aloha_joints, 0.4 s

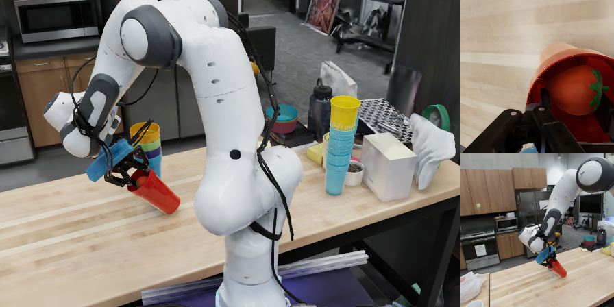R joints 31 19 3 -122 -36 115 57, 458 168 127, 1 -60 -80, 1 80 -60, 44. Camera -673 245 867, 82 -25 -51, -29 -96 -1
[0.535, 0.325, 0.047, -2.135, -0.628, 2.010, 0.992, 0.49]

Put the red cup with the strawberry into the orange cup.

[0.656, 0.568, 0.047, -1.881, -0.680, 1.738, 1.081, 0.03]
